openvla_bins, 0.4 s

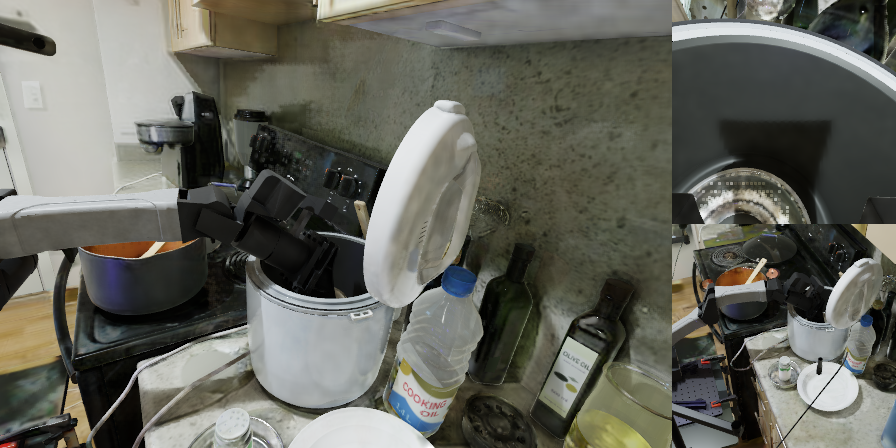R -18 134 562, 73 46 50, 47 20 -86, 32. Camera 433, 10 -92 -38

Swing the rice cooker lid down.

127 82 108 157 147 115 109
